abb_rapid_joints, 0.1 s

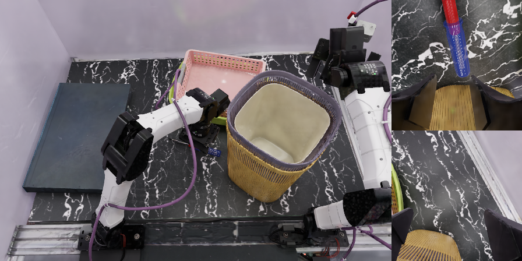R joints 3 80 95 -56 26 19, 353 -343 330, 71 -39 -58, -46 -89 3, 92. L joints -46 119 97 -66 -9 -105, 284 7 67, 12 10 -99, 87 -50 6, 44. Camera -193 23 952, 52 2 -85, -1 -100 -3
T_ROB_R: MoveAbsJ [3.5,80.3,95.1,-55.7,25.7,18.7], vmax, fine, tool0;
T_ROB_R: g_MoveTo 91.9;
T_ROB_L: MoveAbsJ [-45.6,119.2,96.6,-66.5,-8.8,-105.2], vmax, fine, tool0;
T_ROB_L: g_MoveTo 43.6;

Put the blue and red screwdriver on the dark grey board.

T_ROB_L: MoveAbsJ [-44.0,122.0,91.8,-57.7,-9.5,-102.4], vmax, fine, tool0;
T_ROB_L: g_MoveTo 43.9;
